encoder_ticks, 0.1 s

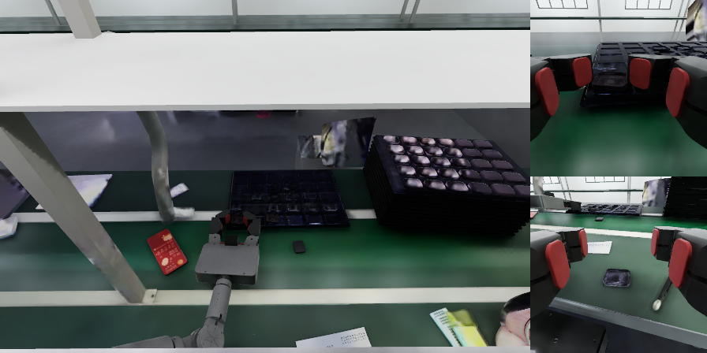R joints 83 -52 -48 73 -84 -122 -37, 230 -330 812, 94 25 -23, 25 -97 -1, 106. L joints -95 -108 147 -33 108 59 -129, 742 98 773, 98 -7 -20, -8 -100 -4, 18. Torso joints 582. Base. Camera 133 0 1529, 74 0 -68, 0 -100 -1
2992,1460,1500,2881,1095,657,1625,106,970,819,3717,1675,3278,2716,575,18,582,0,0,2048

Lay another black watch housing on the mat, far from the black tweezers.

2992,1460,1500,2881,1095,657,1625,106,985,832,3715,1615,3261,2705,621,9,582,0,0,2048
